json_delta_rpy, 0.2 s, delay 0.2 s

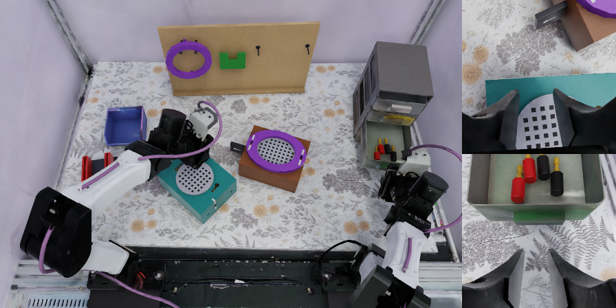R 247 -407 95, 87 -13 -47, -15 -99 0, 27. L 318 113 128, 55 -52 -66, -68 -73 0, 38. Camera -173 12 972, 50 2 -87, 1 -100 -2

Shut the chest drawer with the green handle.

{"right": {"position": {"x": 0.3, "y": -0.4, "z": 0.4}, "grip": 0.30}, "left": {"grip": 0.44}}
